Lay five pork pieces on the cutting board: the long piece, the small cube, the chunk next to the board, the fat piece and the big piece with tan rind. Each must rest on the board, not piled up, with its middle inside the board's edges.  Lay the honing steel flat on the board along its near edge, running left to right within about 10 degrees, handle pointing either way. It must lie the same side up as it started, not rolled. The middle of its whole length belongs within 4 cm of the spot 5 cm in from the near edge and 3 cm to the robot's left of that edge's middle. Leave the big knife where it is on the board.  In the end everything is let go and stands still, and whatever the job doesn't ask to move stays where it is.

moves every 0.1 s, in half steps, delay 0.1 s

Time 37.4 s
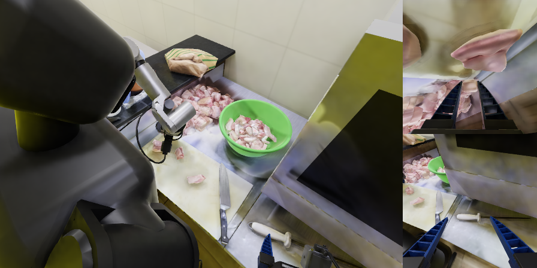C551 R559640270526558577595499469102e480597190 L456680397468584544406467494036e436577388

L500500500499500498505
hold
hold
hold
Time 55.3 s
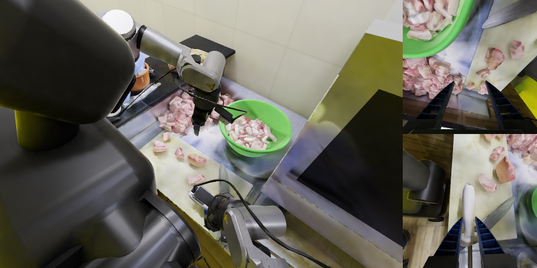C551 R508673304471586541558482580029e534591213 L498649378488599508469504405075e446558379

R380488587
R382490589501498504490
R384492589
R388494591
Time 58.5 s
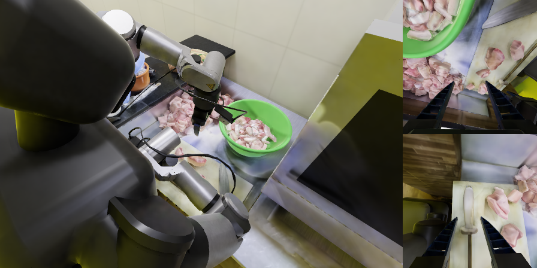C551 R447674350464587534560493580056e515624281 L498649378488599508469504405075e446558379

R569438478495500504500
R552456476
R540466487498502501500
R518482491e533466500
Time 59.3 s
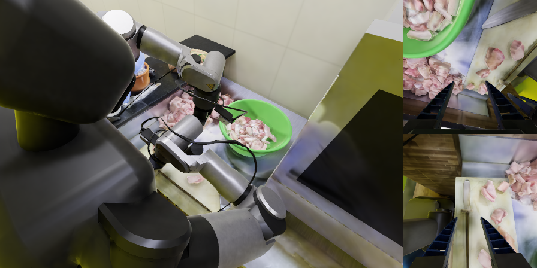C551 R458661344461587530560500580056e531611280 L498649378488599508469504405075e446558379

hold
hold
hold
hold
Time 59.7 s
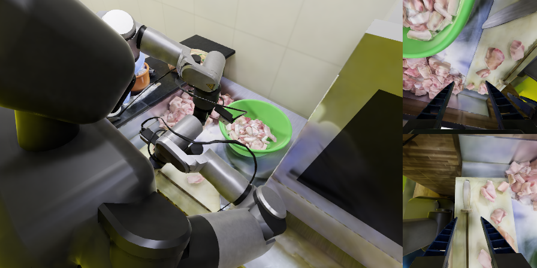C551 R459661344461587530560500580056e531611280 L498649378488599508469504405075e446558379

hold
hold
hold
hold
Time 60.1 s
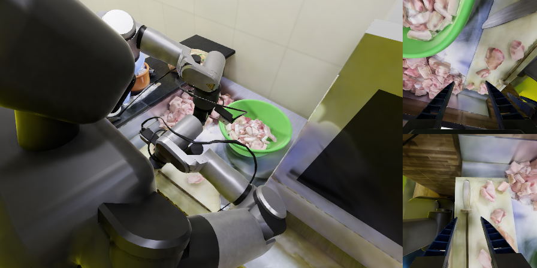C551 R459661345461587530560500580056e531611280 L498649378488599508469504405075e446558379

hold
hold
hold
hold
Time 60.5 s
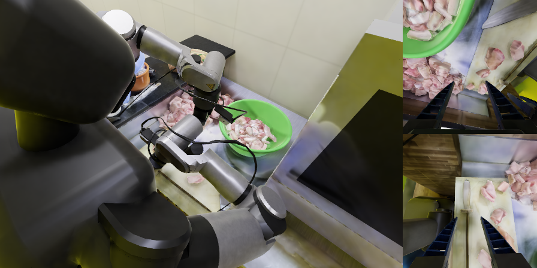C551 R459661345461587530560500580056e531611280 L498649378488599508469504405075e446558379

done
